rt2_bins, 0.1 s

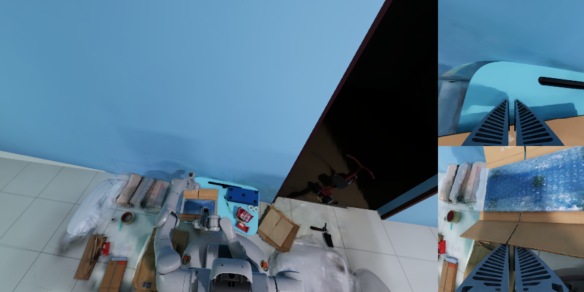R 388 230 44, 24 45 -86, 14 -89 -43, 8. L 704 248 26, 45 -21 -87, -7 -98 20, 10. Camera -50 47 1408, 66 3 -75, 6 -100 2

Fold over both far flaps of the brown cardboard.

0 140 128 130 128 128 128 239 128 128 127 128 128 128 234
